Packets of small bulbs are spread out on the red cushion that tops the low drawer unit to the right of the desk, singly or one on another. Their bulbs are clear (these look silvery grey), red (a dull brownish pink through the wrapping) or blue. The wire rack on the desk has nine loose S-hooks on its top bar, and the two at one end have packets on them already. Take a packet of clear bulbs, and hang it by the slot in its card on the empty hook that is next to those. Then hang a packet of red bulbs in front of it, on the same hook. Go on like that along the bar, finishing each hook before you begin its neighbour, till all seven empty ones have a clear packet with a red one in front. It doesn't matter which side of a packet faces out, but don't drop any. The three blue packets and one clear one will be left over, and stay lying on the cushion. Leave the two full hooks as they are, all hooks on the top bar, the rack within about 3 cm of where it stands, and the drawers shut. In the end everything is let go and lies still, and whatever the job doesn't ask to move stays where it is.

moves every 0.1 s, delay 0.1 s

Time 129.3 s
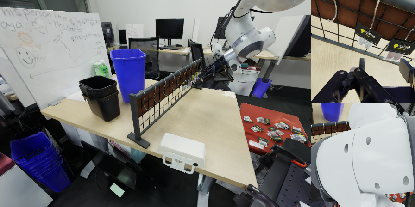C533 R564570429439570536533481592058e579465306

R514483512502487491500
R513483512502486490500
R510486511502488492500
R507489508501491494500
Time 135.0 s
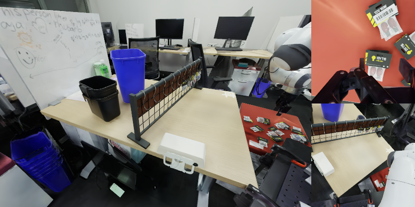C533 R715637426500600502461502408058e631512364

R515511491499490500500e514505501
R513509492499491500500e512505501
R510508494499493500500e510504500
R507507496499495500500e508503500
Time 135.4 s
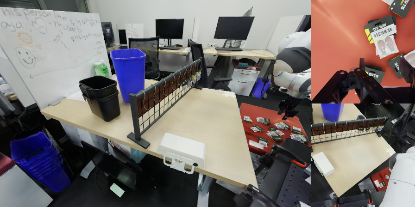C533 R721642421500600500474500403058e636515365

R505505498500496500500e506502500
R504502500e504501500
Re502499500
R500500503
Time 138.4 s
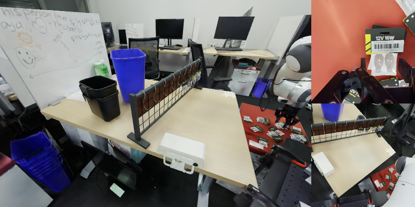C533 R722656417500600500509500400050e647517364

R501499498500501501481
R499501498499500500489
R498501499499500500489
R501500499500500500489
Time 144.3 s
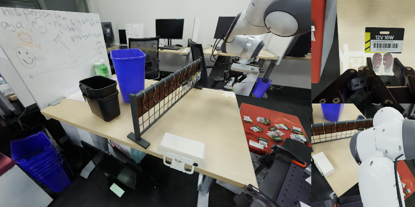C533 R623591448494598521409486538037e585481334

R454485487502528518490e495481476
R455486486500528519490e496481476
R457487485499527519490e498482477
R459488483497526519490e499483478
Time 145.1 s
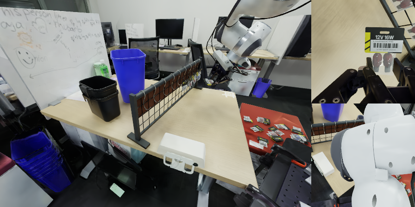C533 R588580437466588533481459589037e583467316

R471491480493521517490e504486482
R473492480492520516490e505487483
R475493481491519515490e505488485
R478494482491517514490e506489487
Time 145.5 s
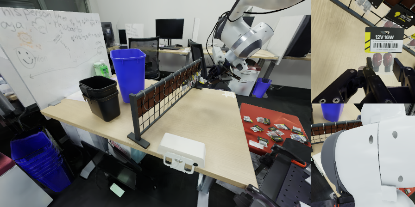C533 R576577430456582536519470593037e584462309

R480495482492515513490e506490487
R483496483492514512490e506491489
R485497484493512510490e505492490
R487497487494511509490e505493491
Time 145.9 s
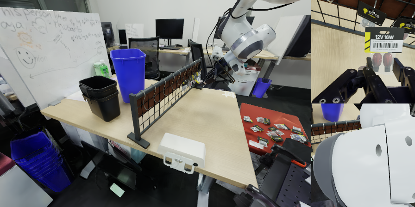C533 R568576423449578536544487589037e586459305

R489497489494509507490e505494493
R492498491495507506490e504495495
R494497493497504504490e504496496
R497498495499502503490e503497497
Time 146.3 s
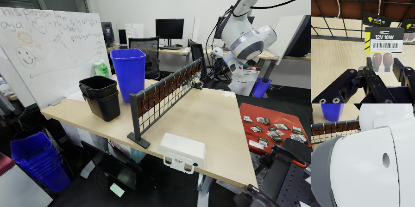C533 R564575420447576537554498584037e587457303

R498499497e502498498
hold
hold
hold
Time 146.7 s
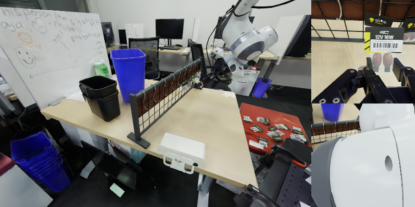C533 R563575419446576537556500583037e587456302

hold
hold
hold
R493497504
R486496509
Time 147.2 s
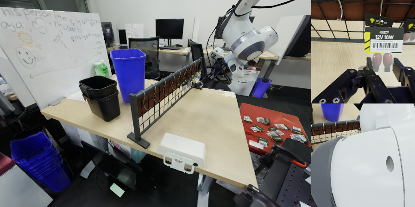C533 R563575418445575537556500583037e588456302

R486499510
R493505508
R498508505
R497506505
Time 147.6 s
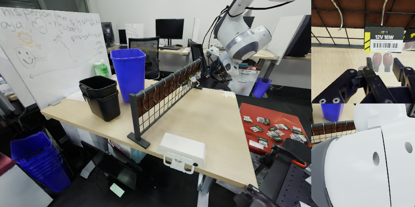C533 R559575421445575537556500583037e585459303

R497507504
R496508503
R496507504
R497507504
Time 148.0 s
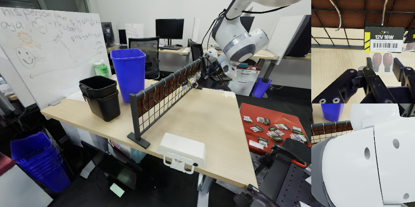C533 R557577422445575537556500583037e583461304

R496508505501500502490
R494509506503500505490
R495510506505500507490
R496510505506500508490
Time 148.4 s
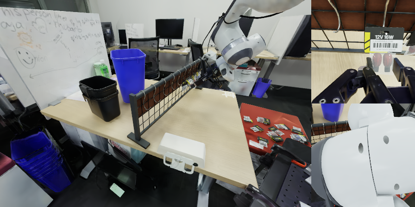C533 R555580424442571539556500583037e581463306

R496508504505500508490
R498505503503500505490
R497505504503500504490
R495504503505500506490
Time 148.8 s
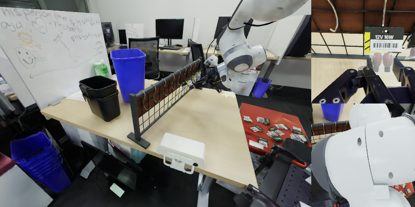C533 R554582425436564543556500583037e580465309

R495507503506500508490
R499507503503501505490
R500503503
R498500501
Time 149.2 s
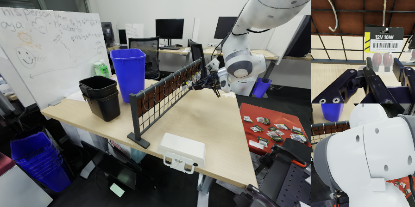C533 R553584426431555547556500583037e579467311

hold
hold
hold
hold
R500501500500499500515
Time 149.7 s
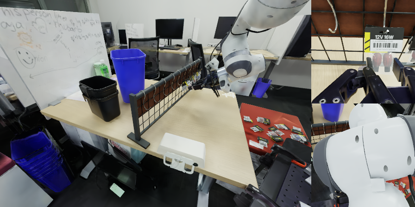C533 R552584426431555547557500582037e579468311

R500500500500499500515
R500500501500500500515
R500500501500500500506
hold
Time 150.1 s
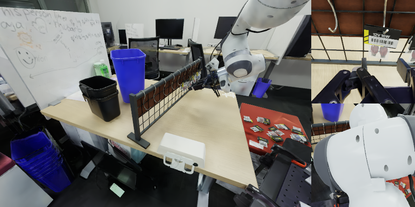C533 R553584426431555547556500583052e579468311

hold
hold
hold
hold
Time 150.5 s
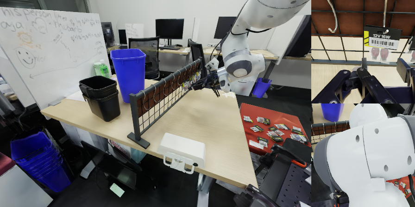C533 R552584426431555547556500583052e580467311

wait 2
R506495496500500500506
R512490492500500500506
R522480487497501499505
R527475485493502497500
R533471488490502495500
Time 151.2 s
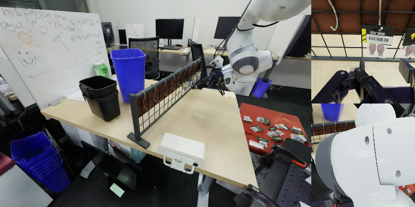C533 R559579423432558546557502582058e584462309

R535470490489502495500
R539471493489503495500
R540472495489504494500
R532478497490503495500
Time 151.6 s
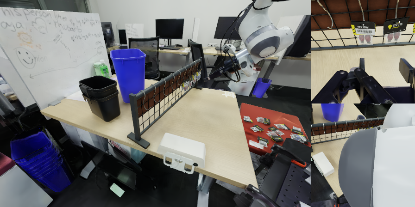C533 R574567421439568540561510578058e597451305

R525482499492502496500
R513493499496501498500
R503497498
R497501497
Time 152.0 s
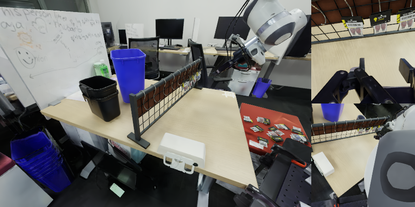C533 R583561421443574535564514575058e604447303

R499501498
hold
hold
R507505500499502499500e497502502
R525518503495507496500e489507507
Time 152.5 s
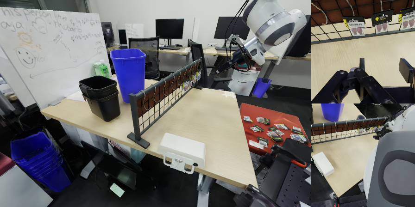C533 R583562420443575535565514575058e603447303

R551537504490515492500e477516517
R574555501485522489500e469526528
R591568493481528488500e468535538
R605577481479532488500e473542548
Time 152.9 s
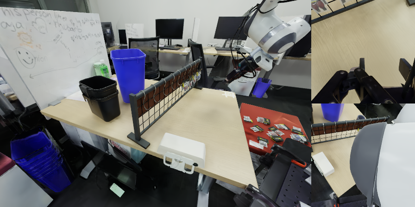C533 R602575421458584535580516558058e597452308

R613581466478535488500e482548555
R611580449477536489500e493551557
R599571439479534490500e502550553
R583560437481529492500e509545545
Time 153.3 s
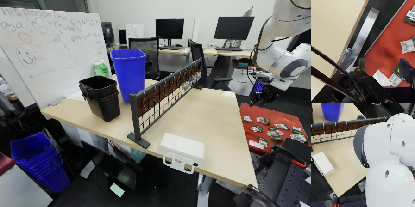C533 R648607406488597519599512505058e590471330

R559543446486522494500e511535533
R533525466492513497500e508521519
R509508489497505499500e502507506
hold
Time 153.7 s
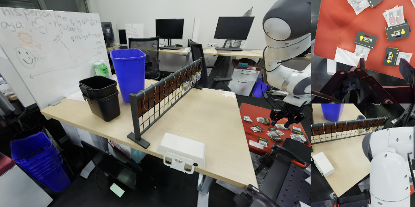C533 R675626382500600500596500471058e594486345

R498500501
hold
hold
hold
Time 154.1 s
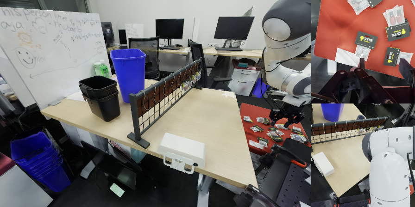C533 R675626382500600500595500470058e594486345

hold
hold
R494508498500504500500
R489516497500508500500
R486527494500511499500
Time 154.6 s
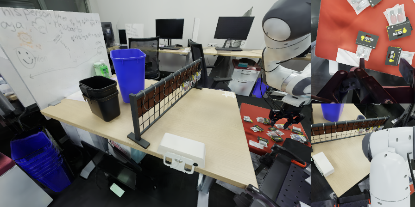C533 R673628382499600500594501466058e593487345

R487533494500512499500
R486535495500513499500
R493521499501508499500
R495521500501505499500
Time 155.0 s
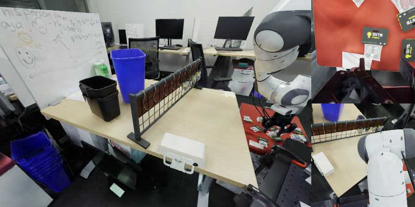C533 R668640379500600499587500451058e591494346

R494524499501505500500
R494531497500506500500
R497527498500505499500
R498514501
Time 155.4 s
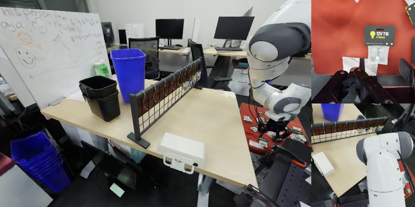C533 R665650378500600499583500445058e590501348

R500510501
R501512500
R501514500
R501510500
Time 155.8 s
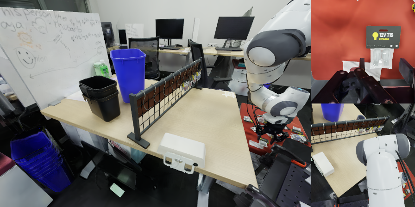C533 R664654378500600500583500444058e591505349

R500506501
R501507501
R501509500
R502508500
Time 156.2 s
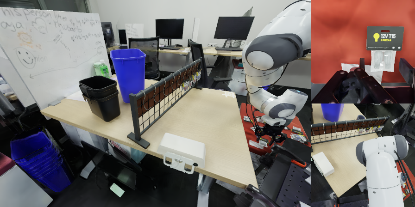C533 R664657378500600500583500444058e591507350

R501506500
R501505501
R501504500500500500467
R501503500500500500467
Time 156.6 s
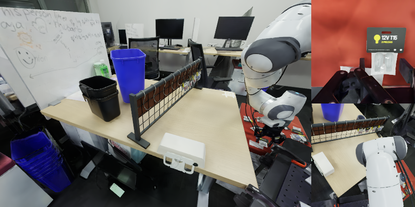C533 R664659379500600500583500444057e591509351

R501501500500500500471
R500501500500500500481
R501501500500500500488
R501501500500500500488
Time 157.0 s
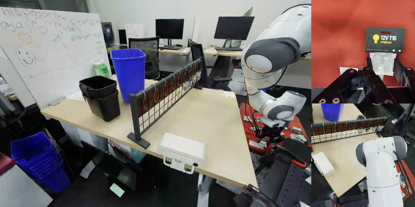C533 R664659379500600500583500444037e591509351

R500493500500500500488
R500484500
R496470500502498500490
R493461501504495500490
R487454500507490500490
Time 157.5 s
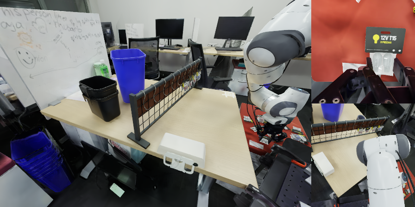C533 R664652379500600501584501446037e591503349

R485451501509488500490
R481450501510488500490
R480451502510488499490
R477453503509488499490
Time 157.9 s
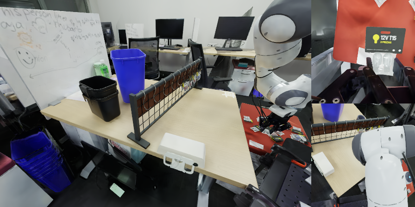C533 R658633381499599513592506462037e587485338

R476454503509488498490
R474454503509488498490
R474455502510488498490
R477463501508491498490
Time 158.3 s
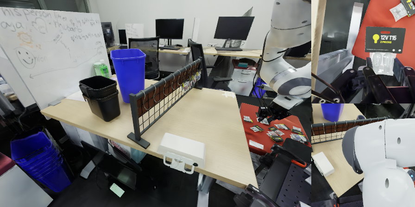C533 R648614383499597526598507480037e586469323

R482470501506493498490
R491486500503496499490
R497495499
R502501497
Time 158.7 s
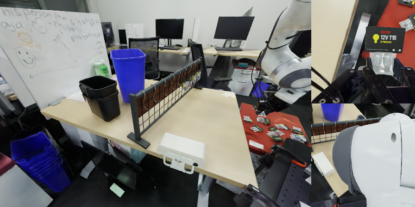C533 R642605384498594533599505489037e589459312

hold
hold
hold
hold
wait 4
